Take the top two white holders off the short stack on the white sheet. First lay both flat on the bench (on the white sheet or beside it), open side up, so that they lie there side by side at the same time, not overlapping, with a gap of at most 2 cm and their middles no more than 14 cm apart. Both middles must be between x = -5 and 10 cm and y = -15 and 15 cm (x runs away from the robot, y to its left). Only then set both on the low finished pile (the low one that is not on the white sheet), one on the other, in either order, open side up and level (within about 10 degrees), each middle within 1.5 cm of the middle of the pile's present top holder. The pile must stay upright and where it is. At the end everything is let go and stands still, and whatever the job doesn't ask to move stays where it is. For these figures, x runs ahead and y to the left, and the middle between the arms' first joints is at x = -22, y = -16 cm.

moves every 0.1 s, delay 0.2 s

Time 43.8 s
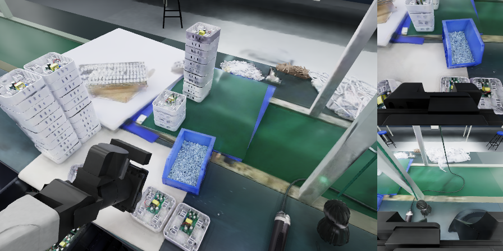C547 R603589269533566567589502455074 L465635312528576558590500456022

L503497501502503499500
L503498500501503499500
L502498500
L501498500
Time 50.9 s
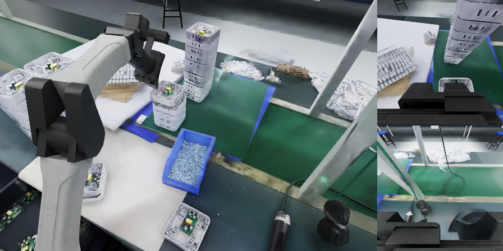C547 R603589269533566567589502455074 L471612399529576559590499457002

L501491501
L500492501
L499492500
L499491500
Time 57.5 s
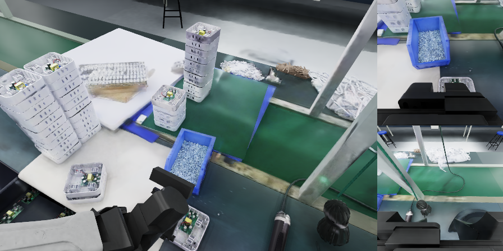C547 R603589269533566567589502455074 L489642301532571563588501453002

hold
L493495496498500503498
L487489492496500507498
L487467491496502507498
L491447493496503506498
L500426509499505501498
L503420520500507498498
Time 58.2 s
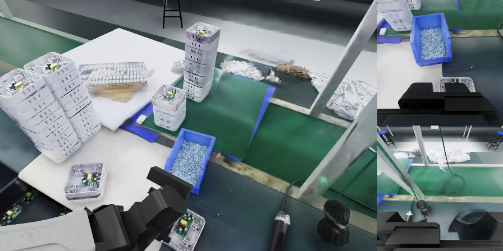C547 R603589269533566567589502455074 L486638299529574561588504453002

L494436541500507499498
L487453555500507500498
L480473563499506502498
L481483565498507503498
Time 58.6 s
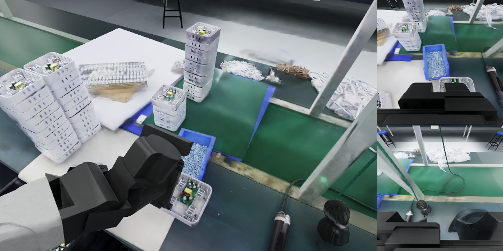C547 R603589269533566567589502455074 L487614311534569564589499454002

L483484565498508501498
L485479569500507500498
L485475571501507499498
L485476571501506499498
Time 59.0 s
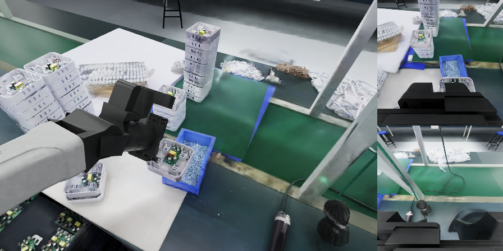C547 R603589269533566567589502455074 L477611333529573562591500458002

L483478570500505499498
L481481568499504499498
L483483561499504500498
L484485554499503500498
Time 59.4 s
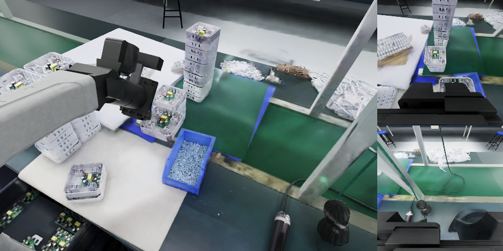C547 R603589269533566567589502455074 L470605359528572564591500459002

L490487539499503500498
L493489528500503499498
L497493512499503499498
L500496503498503499498
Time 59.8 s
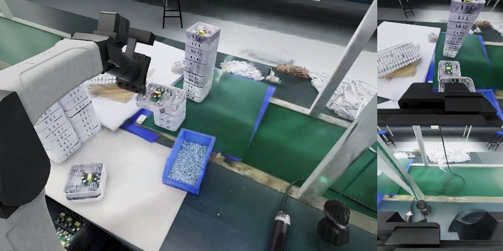C547 R603589269533566567589502455074 L464601379528570565592500461002

L501498499498503500498
L501497499498503500498
L501497500499503500498
L501497501
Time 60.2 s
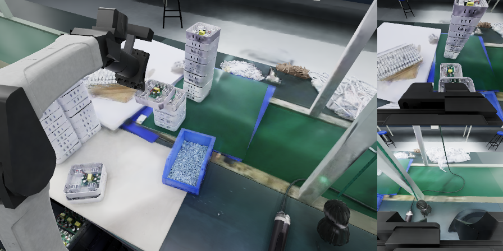C547 R603589269533566567589502455074 L464600381528571565592500460002

L501497501
hold
hold
hold
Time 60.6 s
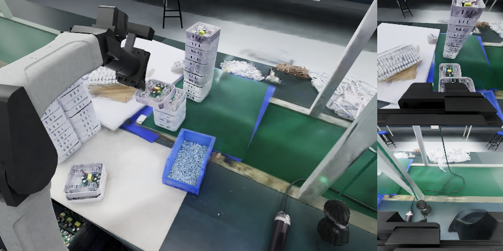C547 R603589269533566567589502455074 L464599381530571564591500458002

hold
hold
hold
hold
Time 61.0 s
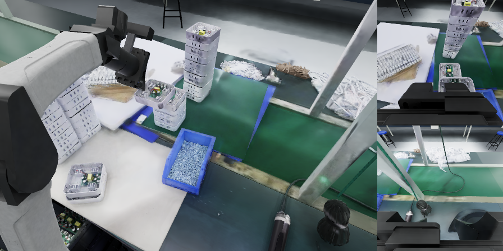C547 R603589269533566567589502455074 L464600381530571563591499458002

hold
L503501507499499500498
L507503513498499500498
L514505528
L520507536
L521510537499500500498
L522512531499500500498
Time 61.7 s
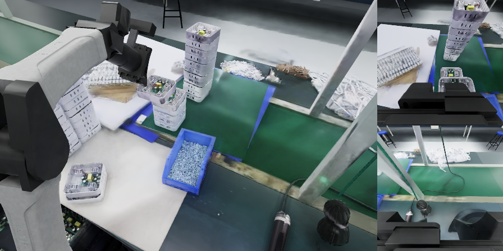C547 R603589269533566567589502455074 L465599388530571564591500458002

L515514516
L509514507499499500498
L504513498
L502512496498498500498
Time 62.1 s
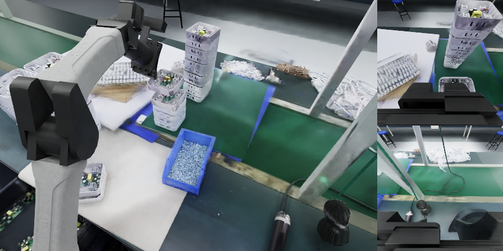C547 R603589269533566567589502455074 L471603400532570564590500456002

L502506496
L503498499
L503497499
L503497499
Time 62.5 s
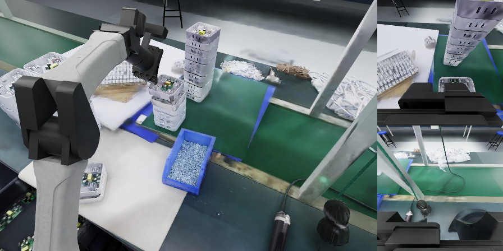C547 R603589269533566567589502455074 L471607399531572562590499456002

L503497499
L503497499
L502496499
L502492499
L502489500
L501488500
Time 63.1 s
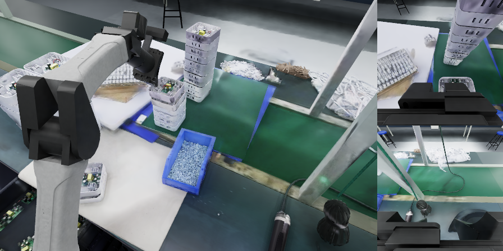C547 R603589269533566567589502455074 L471609398530573561590498457002

L500489500
L499493500
hold
L499503500
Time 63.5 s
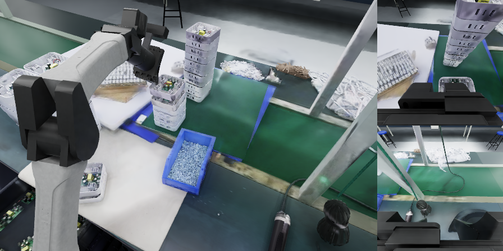C547 R603589269533566567589502455074 L472606398531571563591499458002

L499506499
L499506499
L499510501499500501498
L500513503500500500498
L500515502
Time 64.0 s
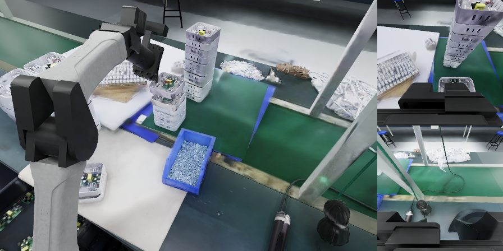C547 R603589269533566567589502455074 L472605399531570564591499458002

L500514502
L500508501501500500498
L500501502
L500501502501500500519
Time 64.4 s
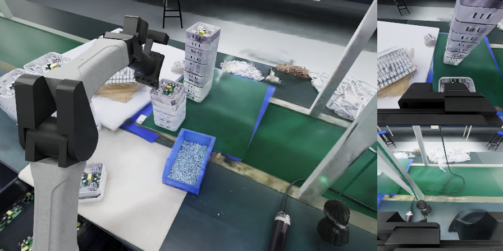C547 R603589269533566567589502455074 L471611398530572562591499458002

L500501502501500500519
L500501502500500500517
hold
hold
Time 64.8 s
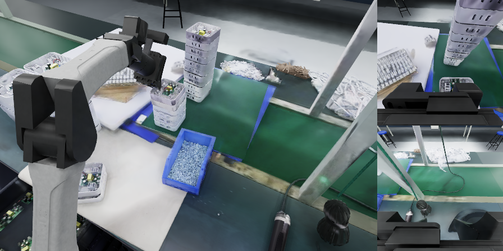C547 R603589269533566567589502455074 L471611398530571564591499458023

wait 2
L499495496497500501500
L499489492495500501500
L496470487497501501500
L493461483498501500500
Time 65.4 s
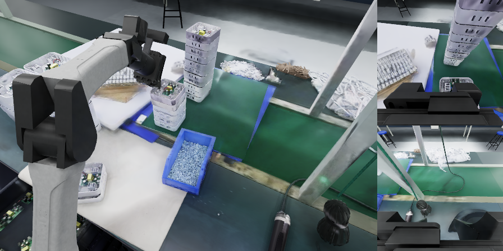C547 R603589269533566567589502455074 L471609398530571563591499458022

L486470470498501501500
L482474459499501500500
L481480457
L483484467500501500500
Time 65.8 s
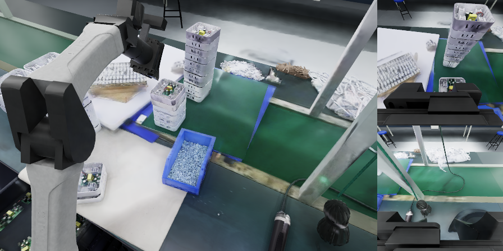C547 R603589269533566567589502455074 L471599394530571564591499458022

L489491486
L495501495
L499507498
L499508498
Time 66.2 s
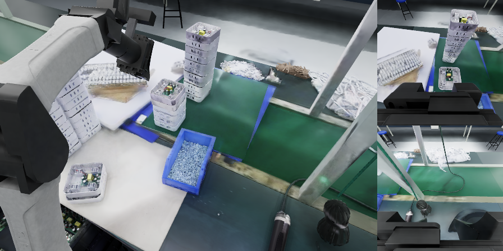C547 R603589269533566567589502455074 L466592384530570565591499459022

L499506499
L499506499
L499505500
L498502500
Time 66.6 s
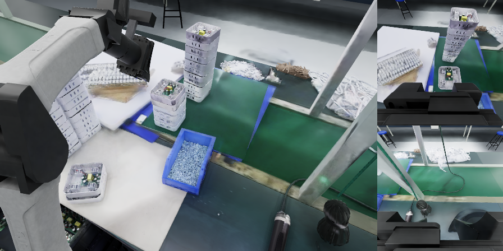C547 R603589269533566567589502455074 L466593384530571564591499458022

hold
hold
hold
hold
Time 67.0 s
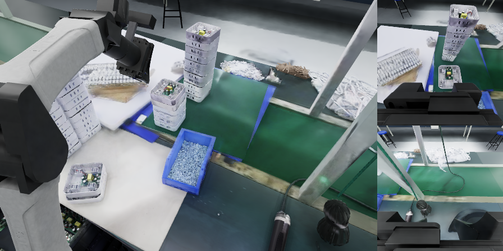C547 R603589269533566567589502455074 L465594384531571563590499457022

hold
hold
hold
hold
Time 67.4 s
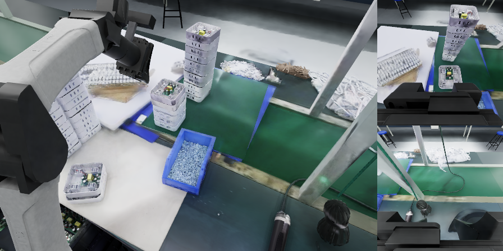C547 R603589269533566567589502455074 L465594384531571563590499457022

hold
hold
hold
hold
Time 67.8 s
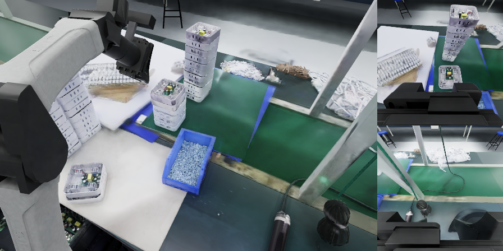C547 R603589269533566567589502455074 L465594384531571563590499457022

hold
hold
hold
hold
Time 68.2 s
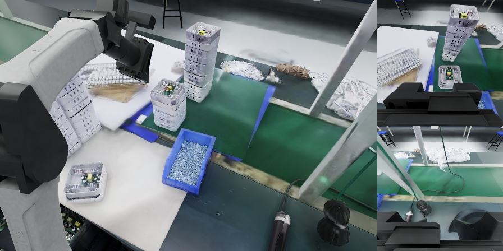C547 R603589269533566567589502455074 L465594384531571563590499457022

done
